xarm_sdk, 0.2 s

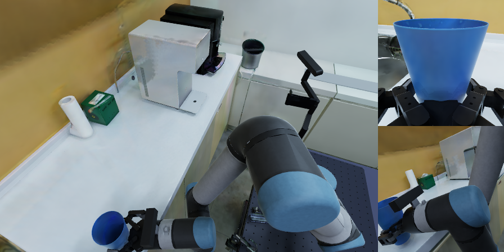R 532 415 79, 89 36 -27, 37 -93 0, 70. Camera 258 482 753, 27 -62 -73, -92 -40 0
arm.set_servo_cartesian([532.1, 414.7, 79.2, -179.1, -74.4, 20.9])
arm.set_gripper_position(705)

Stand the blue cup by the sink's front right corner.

arm.set_servo_cartesian([532.6, 415.2, 64.3, -179.1, -74.4, 20.9])
arm.set_gripper_position(311)
